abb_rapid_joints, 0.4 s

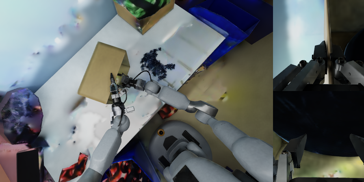R joints -39 75 7 70 18 -4 -15, 722 -59 146, 86 49 -15, 49 -87 0, 71. L joints -28 -70 98 -88 -16 29 -46, 679 -73 313, 83 -54 9, 13 3 -99, 5. Camera 385 -83 932, 19 -4 -98, -70 -70 -11
T_ROB_R: MoveAbsJ [-38.8,75.0,7.2,70.2,18.3,-3.5,-14.6], vmax, fine, tool0;
T_ROB_R: g_MoveTo 70.8;
T_ROB_L: MoveAbsJ [-27.8,-69.6,98.1,-87.7,-15.6,29.2,-46.0], vmax, fine, tool0;
T_ROB_L: g_MoveTo 5.1;

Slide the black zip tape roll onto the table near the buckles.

T_ROB_R: MoveAbsJ [-38.1,73.7,5.1,70.3,20.3,-3.2,-13.2], vmax, fine, tool0;
T_ROB_R: g_MoveTo 70.2;
T_ROB_L: MoveAbsJ [-24.5,-71.6,100.3,-91.5,-13.0,39.7,-51.0], vmax, fine, tool0;
T_ROB_L: g_MoveTo 0.0;
